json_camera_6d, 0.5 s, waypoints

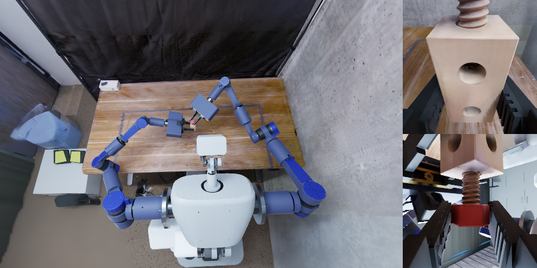R -48 -73 1038, -62 76 16, 71 64 -30, 24. L -57 -44 1097, 97 12 22, -3 92 -39, 29. Camera 1186, -1 -39 -92
{"right": {"position": [-0.048, -0.073, 1.038], "rotation": [0.332, 0.069, 0.941, 0.707, 0.642, -0.297], "gripper": 0.024}, "left": {"position": [-0.057, -0.044, 1.097], "rotation": [0.252, -0.371, -0.894, -0.027, 0.921, -0.390], "gripper": 0.029}}

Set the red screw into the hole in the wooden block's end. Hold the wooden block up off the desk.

{"right": {"position": [-0.049, -0.071, 1.040], "rotation": [0.331, 0.071, 0.941, 0.706, 0.643, -0.297], "gripper": 0.009}, "left": {"position": [-0.058, -0.045, 1.090], "rotation": [0.252, -0.372, -0.893, -0.022, 0.921, -0.389], "gripper": 0.015}}
